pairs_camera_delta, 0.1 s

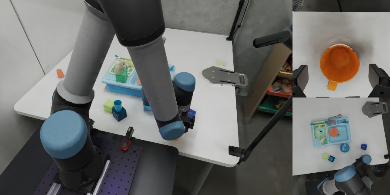R 140 143 879, 0 71 71, -97 -18 19, 73. Camera 792, 0 -71 -71

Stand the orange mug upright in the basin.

position x=+0 y=+4 z=+4 rotation rx=-0.1 ry=-0.1 rz=+0.0 grip=-1
